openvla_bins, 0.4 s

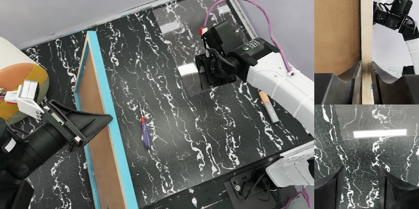R 171 -71 699, -11 -2 99, 96 -26 10, 50. L -116 30 462, 59 -59 56, 40 -38 -83, 15. Camera 757, 0 -29 -96

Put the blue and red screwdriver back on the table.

99 149 123 128 129 127 146 111 129 122 131 140 122 0
